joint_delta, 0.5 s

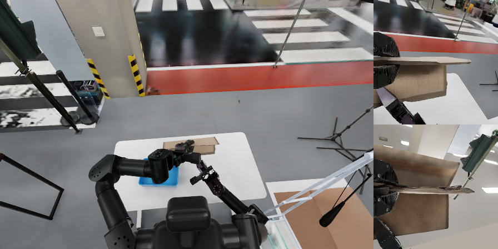R joints -14 -31 41 -97 84 14 -41, 498 -36 342, 57 58 58, -71 0 70, 9. L joints -99 33 -72 -135 49 79 -6, 485 -59 433, 67 -49 -56, -64 0 -77, 7. Camera -47 1 1298, 62 -3 -78, -5 -100 -1

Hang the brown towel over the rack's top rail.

R630400480391434501547491 L507425506664597474416493
